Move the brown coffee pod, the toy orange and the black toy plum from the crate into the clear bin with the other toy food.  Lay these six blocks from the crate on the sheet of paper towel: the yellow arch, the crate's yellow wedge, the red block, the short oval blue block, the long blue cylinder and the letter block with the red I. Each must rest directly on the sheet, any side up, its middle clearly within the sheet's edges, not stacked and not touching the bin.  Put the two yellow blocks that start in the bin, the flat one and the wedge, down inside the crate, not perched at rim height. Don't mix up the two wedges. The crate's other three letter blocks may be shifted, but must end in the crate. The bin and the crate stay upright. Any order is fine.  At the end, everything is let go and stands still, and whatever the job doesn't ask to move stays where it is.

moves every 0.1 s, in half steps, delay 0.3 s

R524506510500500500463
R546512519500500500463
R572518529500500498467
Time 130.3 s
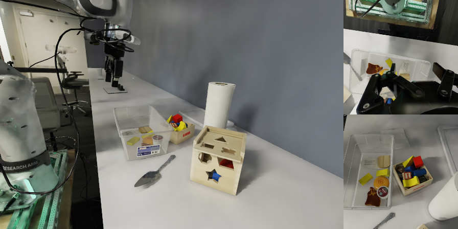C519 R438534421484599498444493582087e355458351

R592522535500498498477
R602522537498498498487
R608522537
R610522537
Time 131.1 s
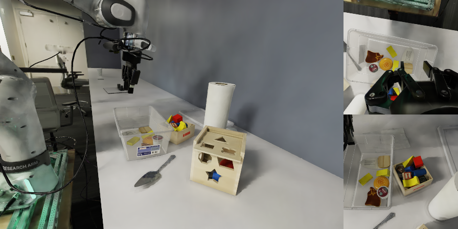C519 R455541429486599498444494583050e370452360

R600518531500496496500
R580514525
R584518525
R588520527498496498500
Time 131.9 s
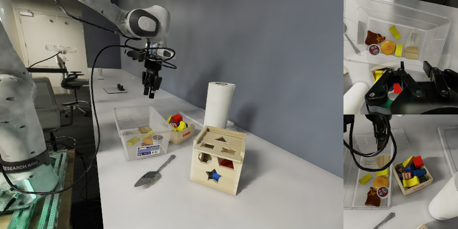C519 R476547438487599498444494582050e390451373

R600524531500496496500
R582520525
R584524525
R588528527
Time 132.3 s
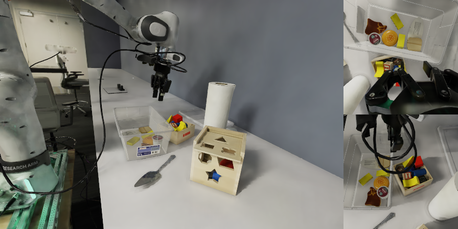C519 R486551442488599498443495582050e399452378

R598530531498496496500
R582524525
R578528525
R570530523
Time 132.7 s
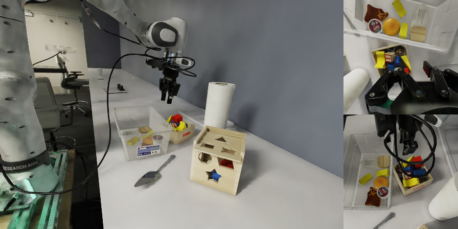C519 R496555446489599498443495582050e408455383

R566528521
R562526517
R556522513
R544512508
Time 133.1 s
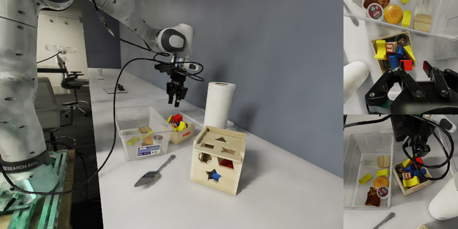C519 R504560450489599497443496582050e416459388

R534512504
R526512500
R522512498
R520514498
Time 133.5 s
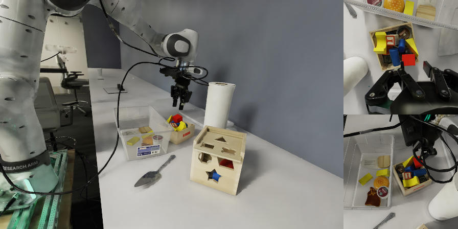C519 R509564452489599497443496582050e421462391

R518516498
R518518496
R516514496
R516508496
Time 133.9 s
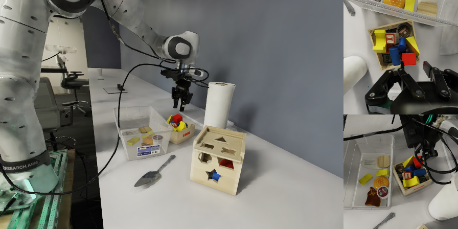C519 R510566452489599497443496582050e422463392

R514502494
R514500494
R514498494
R514498494
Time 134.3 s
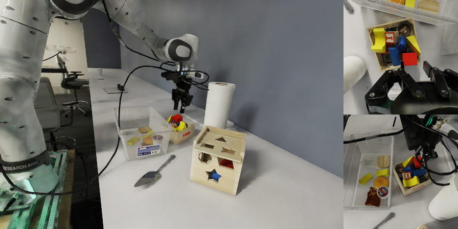C519 R511568453489599497443496582050e423464392

R512498496
R508498498
R504498500
R502500500
hold
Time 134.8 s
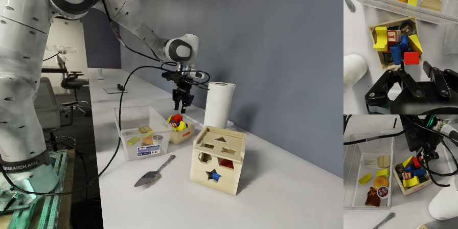C519 R512568452490599497442497581050e424464392

hold
R502506502502500500500
R502512504504500502500
R502512504
R498516504
R496518506
R494514506
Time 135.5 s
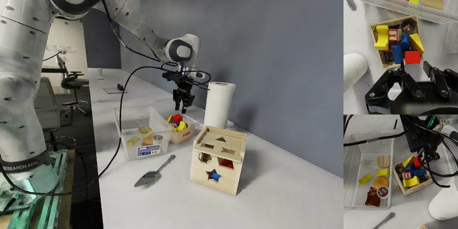C519 R513568452490599497441497581050e424464392

R492516506
R490516506
R490514504
R488516504
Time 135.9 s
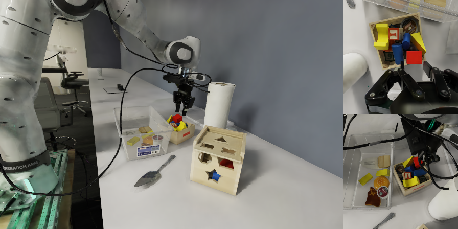C519 R513571452490599497441497581050e425465393

R486518502
R486516502
R486518502
R484520502
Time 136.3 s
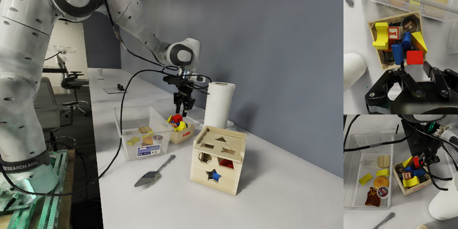C519 R514573452490599497441497581050e426466393

R484516502
R484514502
R484510502
R484506502
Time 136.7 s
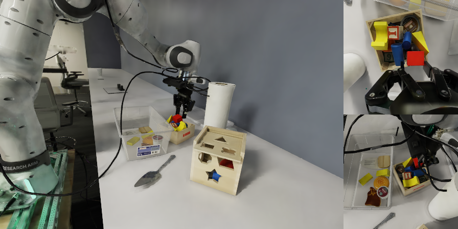C519 R513575452490599497441497581050e426466393

R484504500
R484504500
R484502500
R482502500504500502460
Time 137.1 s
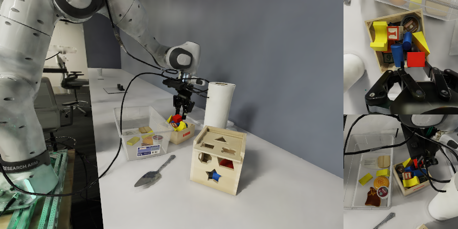C519 R513576452490599497441497581050e426466393

R482502500504500502460
R482500500504500502460
R484496498502502502460
R486494498502502500461
R488496500500500500461
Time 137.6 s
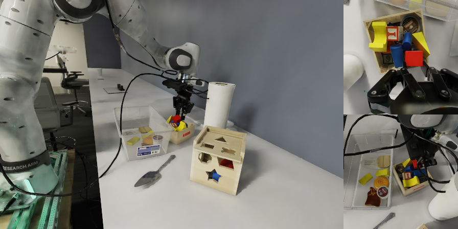C519 R513577452490599497441496581039e426466393

R492496500
R496498502
hold
hold
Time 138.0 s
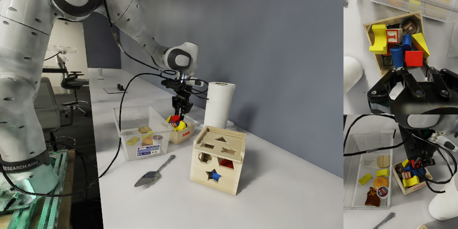C519 R511576451490599498441495581039e425465393

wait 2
R498484500
R496468498
R496436498
R494410498
R484384510
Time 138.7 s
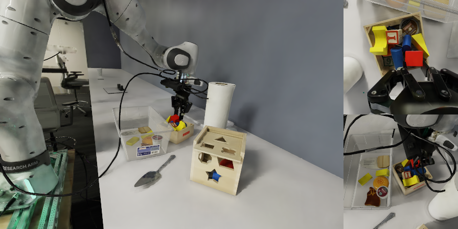C519 R511576452490599499441495581039e424464392

R478368524
R461400546494506506490
R451438561490510510490
R449476565488512512490
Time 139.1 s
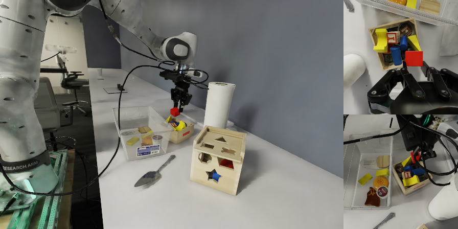C519 R509564453491600499440495580039e421462391

R451514565484514514490
R457538564484516516490
R463552562482516516490
R467562560482516516490
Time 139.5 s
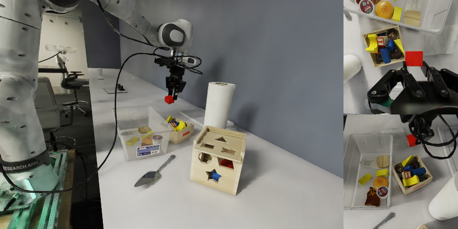C519 R500553461488599497441495581039e417461391

R469566560482516516490
R471566558482516514490
R473568556482516514490
R475572554482516514490
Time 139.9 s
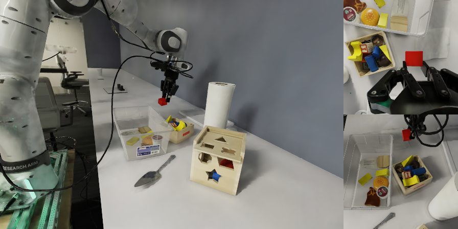C519 R492560470481598491446497584039e420464397

R475572552482516514490
R488552538486512510490
R494550532488510508490
R498544526492508504490
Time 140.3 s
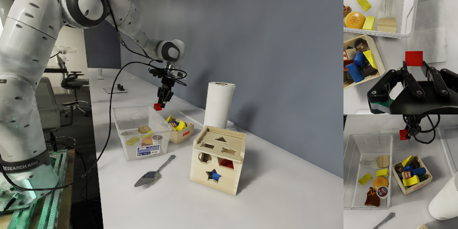C519 R485571477474596486450499587039e425470404

R498542522494506502490
R498540522494506502490
R500538522496506500490
R506536522498506498490
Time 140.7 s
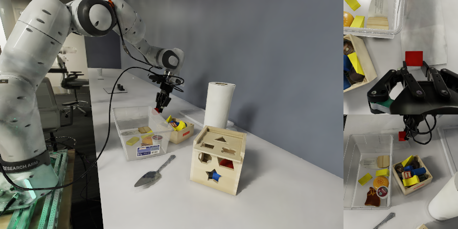C519 R482579481471594483452501588039e428475408

R510532518498506498490
R512530514498506498490
R512528512498508498490
R512528512498506498490
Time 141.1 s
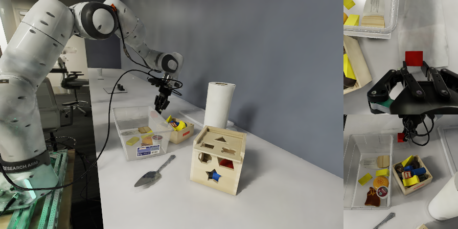C519 R480583482469593482452501588039e429477410

R512530510498506498490
R512524510498506498490
R512518508498506498490
R512514508498506498490
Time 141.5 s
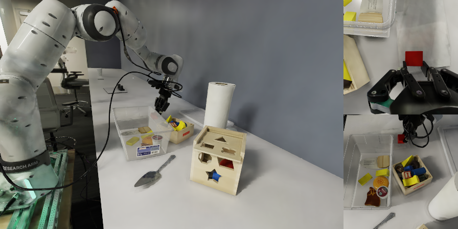C519 R480586483469593482452501588039e429478411

R512510508498506498490
R512510508498506498490
R512510508498506498490
R510510508498506498490
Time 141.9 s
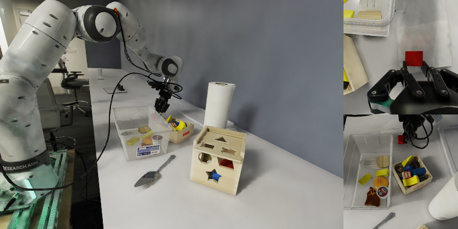C519 R480588483469593482452501588039e430479411

R510508506
R508504504
R504502502
hold
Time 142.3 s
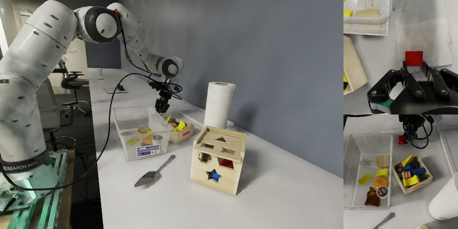C519 R481588483469594482454502589039e430480412

hold
R498496498
R498496498
R498498496
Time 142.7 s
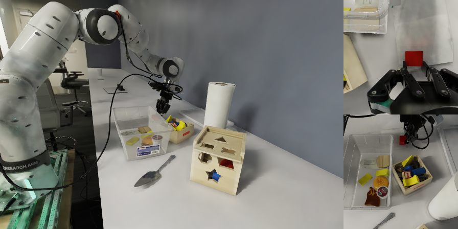C519 R482589484470594482455502589039e431481412

R498498496
R498498496
R498498496
R498498496
R496498496
R496498496
R496498496
R496498496
R496498496
R496498496
R498498498500498500515
R498498498500498500515
R498498498500498500515
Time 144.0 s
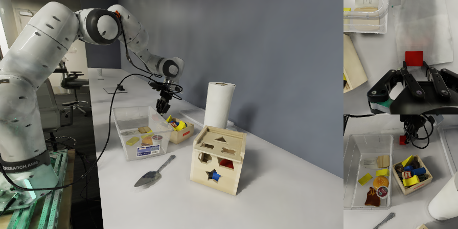C519 R482589484470594482455502589039e431481412

R498498498500498500508
R500474498
R502452498
R518424486506494498500
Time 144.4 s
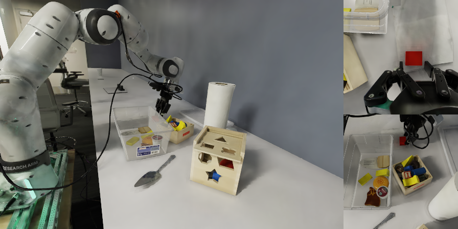C519 R482589484470594482455502589054e430480412

R536404474510490498500
R553412455516486498487
R563428439518484498487
R561450435518484498491
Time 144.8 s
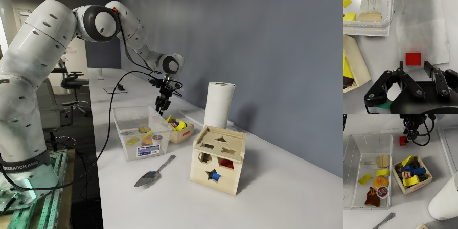C519 R482583483470594482454502589054e429478411

R555468429518484498500
R553478431520482498500
R551482435522482496500
R555486433522482494500
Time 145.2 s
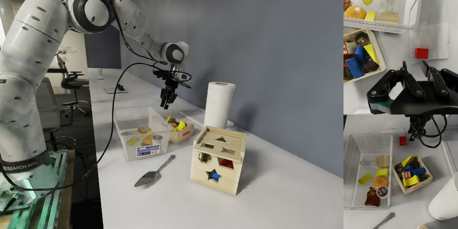C519 R491571475473595487448497585040e428472404

R557488431522482494500
R555490433522482494500
R557496431522482492500
R559500431522484492500
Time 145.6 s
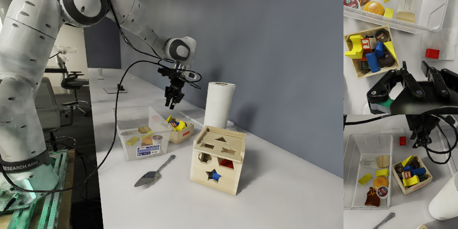C519 R499567464474596493441490580040e427469398

R557502433522484492500
R551510439516488494500
R545516451512492494500
R538520462508496494500
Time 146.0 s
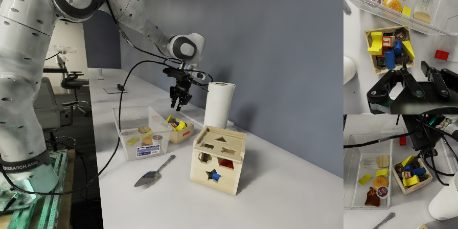C519 R507565452475597499435484575040e427466392

R534522474506496494500
R530520482506496494500
R524522492506496494500
R522526498504498496500
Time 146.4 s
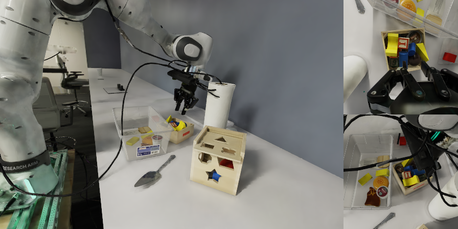C519 R512566443476597502433481572040e427465389

R518528504504498496500
R518532506504498496500
R520534508504498494500
R520532508504498494500
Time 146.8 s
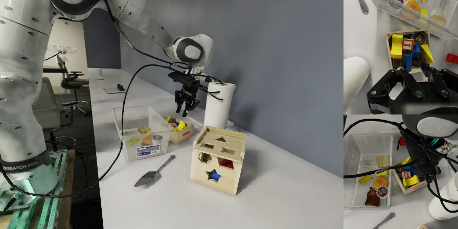C519 R513568441476597503433481572040e428465388

R520526508504498496500
R520520508504498496500
R520516508504498496500
R522514510504498494500
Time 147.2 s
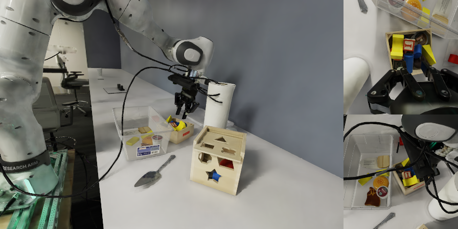C519 R513571441476597502433481572040e428466389

R522514510504498494500
R522514510504498494500
R516512508504498496500
R510510504
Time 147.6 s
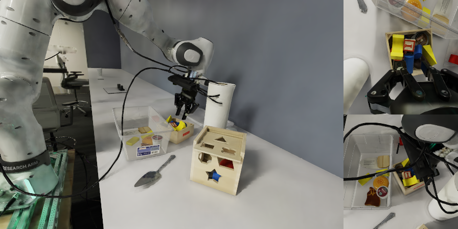C519 R513571441476597503433482572040e428466389

R506504504
hold
R502496500
R502496500
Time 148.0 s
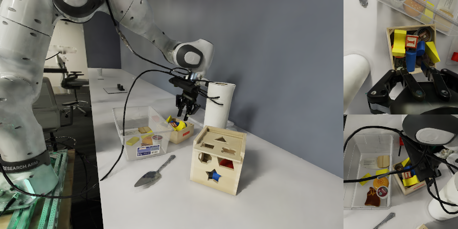C519 R515573442478597504432482571040e429467389

R500496500
R500496502
R500496502
hold
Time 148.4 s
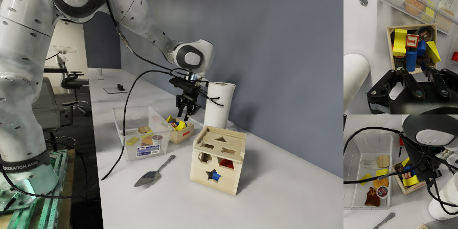C519 R515573442478597504432482571040e429467389

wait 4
R500506500
R502510500
R502514502
R502520502
R502526504
R502526504
R502526506
R502526506
